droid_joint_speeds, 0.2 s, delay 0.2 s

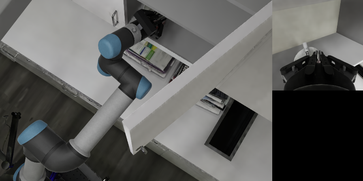R joints -178 -62 50 -140 -97 14, 845 131 652, 88 -9 -46, -18 -97 -16, 7. Camera 360 -188 1927, 16 15 -98, 68 -73 0

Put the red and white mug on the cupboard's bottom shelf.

[0.00, 0.01, 0.02, -0.02, 0.00, 0.00, 1.00]
